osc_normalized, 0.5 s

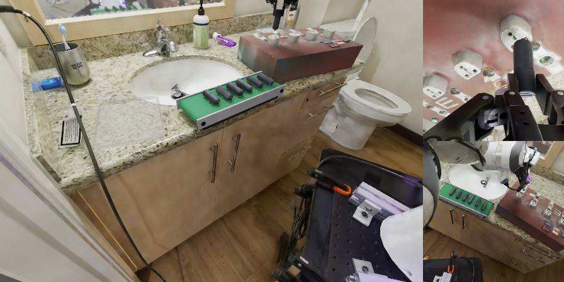R 480 464 198, 46 3 -89, -14 99 -4, 21. Camera -309 314 354, 65 30 -70, 45 -89 4

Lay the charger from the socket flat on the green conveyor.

[-0.427, 0.106, -0.037, -0.085, 0.283, 0.300, 1.00]
